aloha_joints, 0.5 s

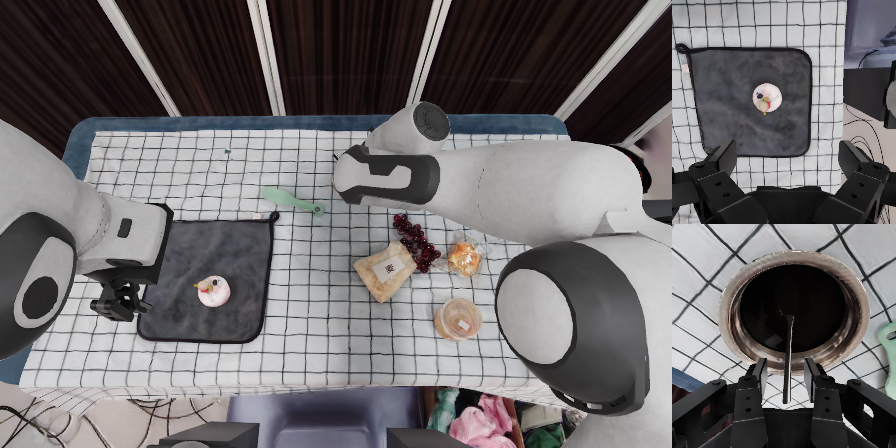R joints -10 38 25 -112 7 167 86, 673 -65 77, 29 33 -90, -76 65 -1, 33. L joints 0 -41 0 -154 0 112 45, 325 252 309, -2 0 -100, -100 1 2, 85. Camera 191 -25 842, 39 1 -92, 3 -100 1
[0.003, -0.713, 0.006, -2.680, 0.007, 1.953, 0.793, 1.00, -0.183, 0.657, 0.440, -1.962, 0.126, 2.923, 1.501, 0.39]

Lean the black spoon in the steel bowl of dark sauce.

[0.003, -0.713, 0.006, -2.680, 0.007, 1.953, 0.793, 1.00, -0.279, 0.447, 0.524, -2.055, 0.194, 2.802, 1.506, 1.00]
